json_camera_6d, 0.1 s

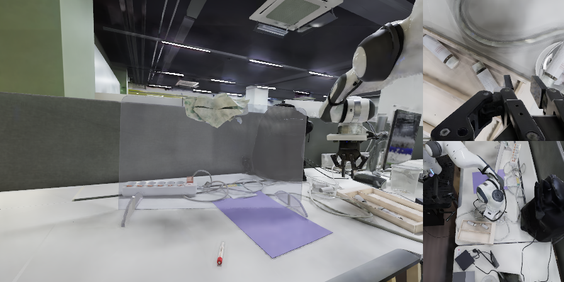R 606 152 769, -10 99 -7, -62 -1 79, 29. Camera 330, 5 -99 -12
{"arm": {"position": [0.606, 0.152, 0.769], "rotation": [-0.782, -0.120, -0.612, -0.616, -0.007, 0.788], "gripper": 0.029}}

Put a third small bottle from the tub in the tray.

{"arm": {"position": [0.592, 0.151, 0.792], "rotation": [-0.866, -0.115, -0.487, -0.486, -0.036, 0.873], "gripper": 0.028}}
